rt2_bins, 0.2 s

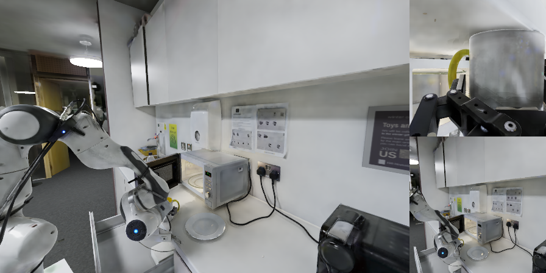R 519 -48 51, 79 51 -34, -55 84 0, 88. Camera -11 -701 542, 80 59 -14, 59 -81 -2

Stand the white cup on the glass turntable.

0 129 127 129 127 127 128 0
